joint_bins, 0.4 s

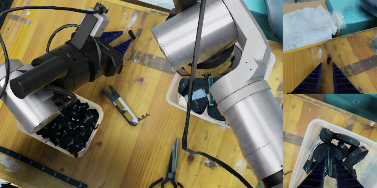R joints -56 -16 43 -68 -40 86 -63, 418 -58 49, 13 5 -99, 35 -94 0, 23. L joints -7 25 -26 -98 5 35 70, 443 143 33, 75 -25 -61, -32 -95 0, 27. Camera 202 -152 857, 16 25 -96, 35 -92 -18

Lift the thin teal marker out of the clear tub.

123 124 140 131 117 120 133 57 122 125 127 139 129 124 128 64
